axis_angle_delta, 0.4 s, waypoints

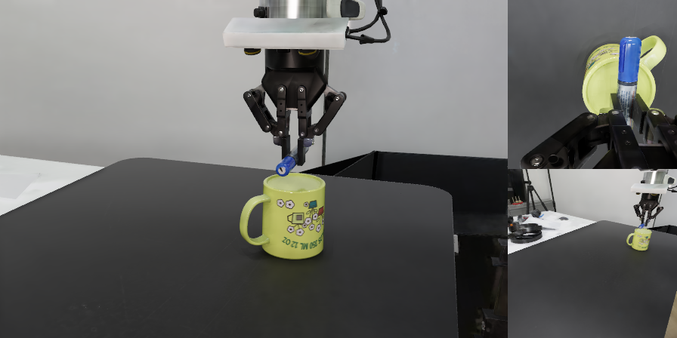R 441 -319 134, -1 0 -100, 100 5 -1, 17. Camera 264 328 316, 32 -90 -29, -94 -34 0

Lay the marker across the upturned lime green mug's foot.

position: -0.1 0.1 -1.6; rotation: -0.48 -0.80 0.36 0.2; gripper: 0.1
